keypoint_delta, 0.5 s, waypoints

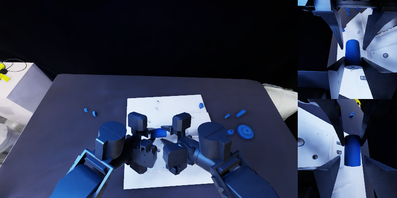R 49 439 141, -63 53 57, 1 -73 69, 46. L 8 433 138, 65 52 55, -1 73 -68, 28. Camera 548, -1 84 55, 100 1 0

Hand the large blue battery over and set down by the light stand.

R505491490499503496499497502 L500500500501480519500521480
